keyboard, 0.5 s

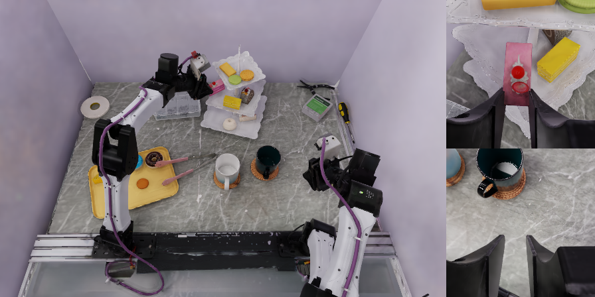R 285 748 366, -37 59 71, 89 0 46, 27. L -34 742 708, 82 33 46, 48 2 -88, 24. Camera 944, 2 86 52, 100 -2 0

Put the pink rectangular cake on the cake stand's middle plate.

L> d23 f19 w12 x10
